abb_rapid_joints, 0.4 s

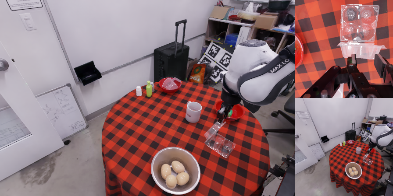R joints -12 12 2 -144 -5 158 -8, 468 -76 190, 3 -2 -100, -3 100 -2, 35. Camera 313 486 719, 59 -50 -63, -67 -74 -4
MoveAbsJ [-11.6,12.0,1.5,-144.2,-4.5,158.0,-7.5], vmax, fine, tool0;
g_MoveTo 35.4;

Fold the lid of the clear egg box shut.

MoveAbsJ [-12.4,13.4,2.7,-141.5,-2.7,155.2,-9.4], vmax, fine, tool0;
g_MoveTo 35.7;
